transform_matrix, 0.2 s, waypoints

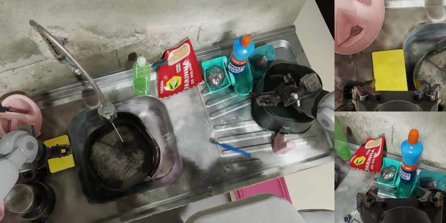R 421 -352 216, 59 24 -77, 37 -93 -1, 89. L 420 339 66, 14 -8 -99, -6 -100 7, 89. Camera 123 40 1238, 28 -8 -96, -28 -96 0
right matrix: 0.717 0.370 0.591 0.421 0.282 -0.929 0.240 -0.352 0.638 -0.005 -0.770 0.216; gripper: 0.089
left matrix: 0.989 -0.061 0.137 0.420 -0.051 -0.996 -0.076 0.339 0.141 0.068 -0.988 0.066; gripper: 0.089

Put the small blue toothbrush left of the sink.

left matrix: 0.937 -0.266 0.226 0.390 -0.240 -0.961 -0.136 0.287 0.254 0.073 -0.965 0.081
